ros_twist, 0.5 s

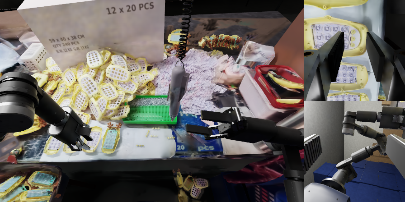R 421 -118 280, 1 97 25, 4 25 -97, 72. L 431 244 64, -1 1 -100, -100 0 1, 27. Camera 262 -34 597, 57 5 -82, 4 -100 -4

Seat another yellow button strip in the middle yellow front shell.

right_twist: {linear: {x: 0.000, y: 0.000, z: 0.000}, angular: {x: 0.00, y: 0.00, z: 0.00}}
right_gripper: {position: 0.075}
left_twist: {linear: {x: -0.010, y: -0.040, z: 0.036}, angular: {x: 0.00, y: 0.00, z: 1.64}}
left_gripper: {position: 0.029}
